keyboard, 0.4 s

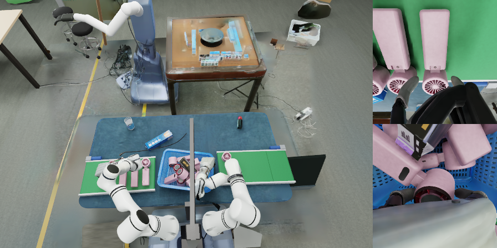R 99 1294 474, -3 100 -9, 18 10 98, 61, tips -1 87 131, -12 136 155, -14 79 84, -31 80 76, -48 86 70. L -526 1283 463, -3 91 41, -100 -1 -5, 55, tips 17 84 132, 34 135 146, 27 79 92, 41 82 80, 57 89 63. Camera 1394, -2 84 54, 100 2 0

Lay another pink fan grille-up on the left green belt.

R> r31 w1 x45 L> z6
